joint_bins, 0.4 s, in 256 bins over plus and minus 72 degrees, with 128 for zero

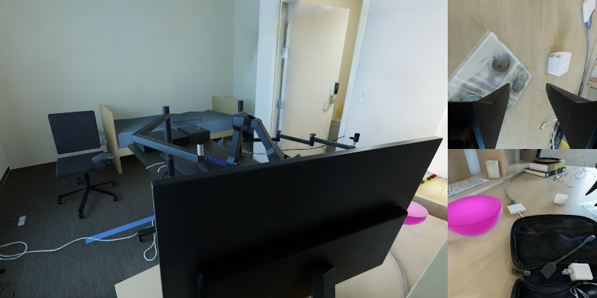R joints 23 100 45 0 15 -71, 381 110 33, 63 -2 -78, 78 -2 63, 51. Camera 876 -667 603, -76 55 -33, 59 81 0

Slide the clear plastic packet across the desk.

129 128 128 128 129 128 156
